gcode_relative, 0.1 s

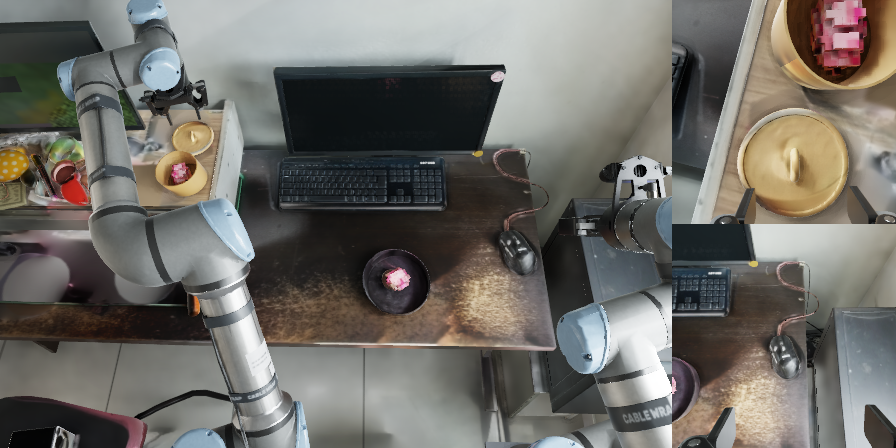R 373 -379 431, 49 1 -87, 1 -100 0, 88. L 768 458 262, -4 3 -100, -28 96 5, 66. Camera -115 5 1292, 49 6 -87, 3 -100 -5

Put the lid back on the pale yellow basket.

T2 G91 G1 X-0.8 Y-0.4 Z-4.8 A0.0 B0.1 C0.3 S35.6
